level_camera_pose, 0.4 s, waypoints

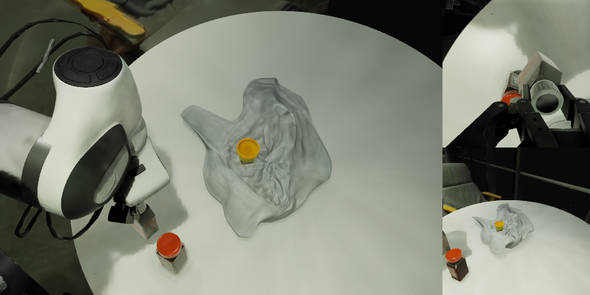R -145 689 306, -2 100 -1, 14 1 99, 32. Camera 873, 0 85 52, 100 0 0
R464672327498600499514501599032

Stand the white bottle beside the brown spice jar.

R463685326500600499513501599000
